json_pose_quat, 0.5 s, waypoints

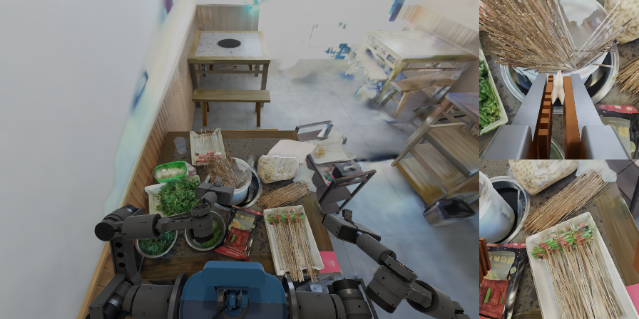R 270 -351 453, 72 8 -69, -15 -95 -27, 68. L 429 81 385, 73 -11 -68, -15 -99 0, 4. Camera -49 -9 1147, 64 1 -77, 4 -100 2
{"right": {"position": [0.270, -0.351, 0.453], "rotation": [0.097, -0.911, 0.122, -0.382], "gripper": 0.068}, "left": {"position": [0.429, 0.081, 0.385], "rotation": [0.028, 0.913, -0.070, 0.400], "gripper": 0.004}}

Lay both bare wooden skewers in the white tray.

{"right": {"position": [0.305, -0.209, 0.462], "rotation": [0.084, -0.882, -0.100, -0.453]}, "left": {"position": [0.361, 0.095, 0.479], "rotation": [0.029, 0.915, -0.068, 0.397], "gripper": 0.001}}
